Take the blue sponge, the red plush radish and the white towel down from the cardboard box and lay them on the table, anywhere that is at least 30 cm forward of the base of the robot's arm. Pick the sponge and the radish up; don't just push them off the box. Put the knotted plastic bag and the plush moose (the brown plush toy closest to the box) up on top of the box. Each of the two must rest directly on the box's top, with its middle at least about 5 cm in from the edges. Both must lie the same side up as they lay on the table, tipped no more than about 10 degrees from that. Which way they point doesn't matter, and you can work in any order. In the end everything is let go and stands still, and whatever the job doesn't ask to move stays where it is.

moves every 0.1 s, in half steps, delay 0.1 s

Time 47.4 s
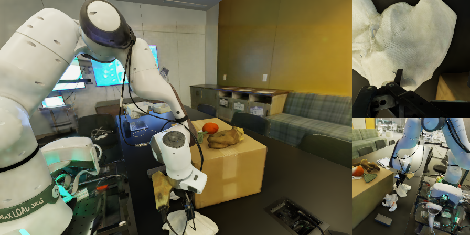C518 R500637360507599514476488596085e447475368

R462464582493506492500
R465466585493508492500
R468466587493506489500
R474470589493506489500
R477474589493506489500
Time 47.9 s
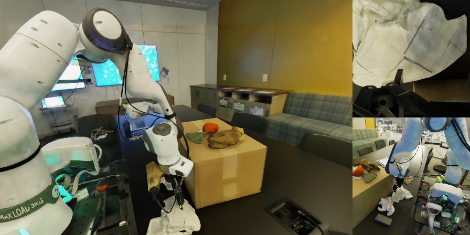C518 R493637375511599508477494597085e440476375

R480478582493506489500
R486484568495506491500
R491488555493506492500
R501486534495504493500
R503486528497504495500
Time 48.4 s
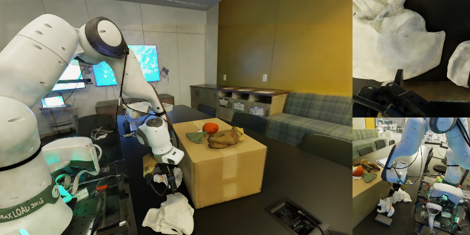C518 R488637388514599505478498598085e435477380

R505484525497504495500
R505482525498502493500
R503480525499502494500
R503480525
R503480525499502494500
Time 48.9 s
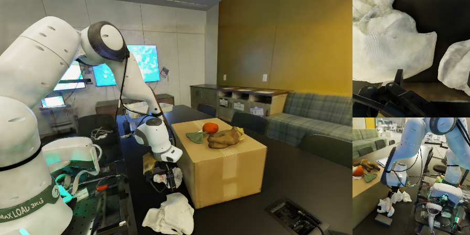C518 R487638392514599505479499598085e435478381

R503480525498502493500
R502480523497502495500
R503480518497502495500
R504480511
R503478503
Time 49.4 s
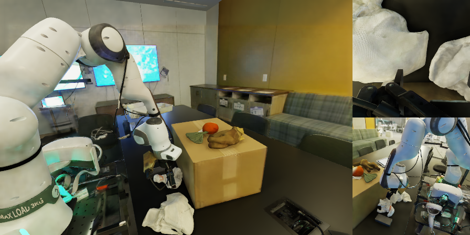C518 R486639395514599504479499598085e434479382

R506476499
R506474499
R507474501
R504476501
R500478500
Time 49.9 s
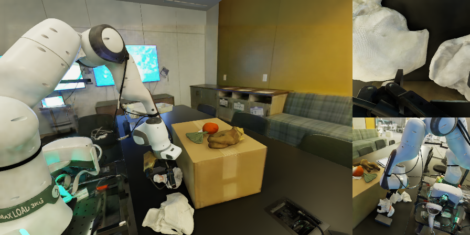C518 R487638395516599503480501598085e433479383

R496480499
R496484499
R497490497
R498496499
hold
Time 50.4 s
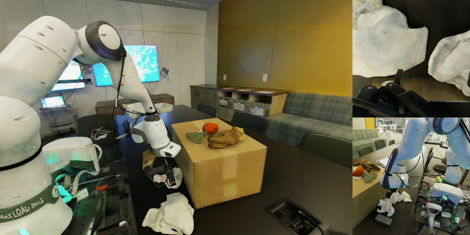C518 R487635395517598503480501598085e432477382

R500504500
R500506503
R500504503
R500504503
R500504503
R500504503
R500504503
R502504501
R502504501
R503504500
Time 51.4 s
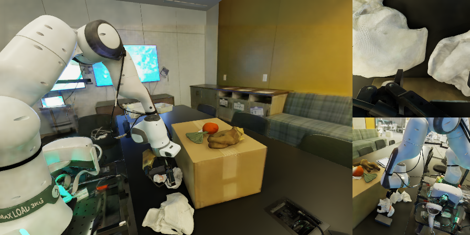C518 R487635396517599503480501598085e430477383

R503504500
R497500523500508500500
R493498546502516501500
R487496564500524500500e422510545
R478496572498530499500
R478500575495530496500
R485504575495528496500
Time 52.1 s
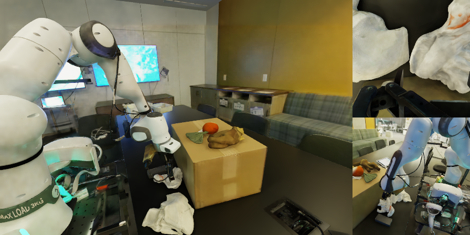C518 R485634407515599503494498600085e422477387

R498508553497518495500
R510512529497510495500
R516518508
R520532501
R519542502
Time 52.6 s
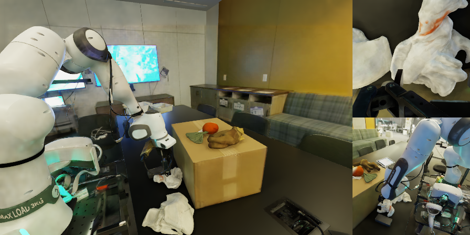C518 R484635413517599500502500600085e413481393

R515542507
R511544509
R510540510
R510536513
R510532513
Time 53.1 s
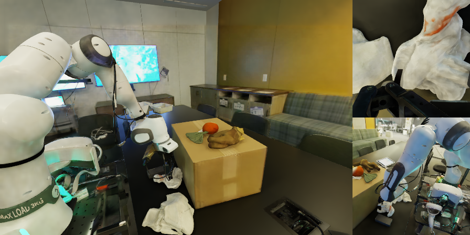C518 R485641412516599498503501600085e415486395

R510526513
R510526513
R510524510504496495500
R510524510504496495500
R511518509503496497500
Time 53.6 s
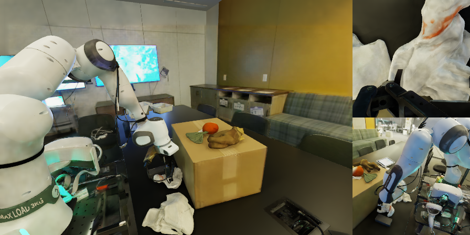C518 R485645412515599499504501600085e417489395

R511512509503496497500
R508508509503496497500
R505506509503494497500
R505506509503494497500
R505506509503496497500
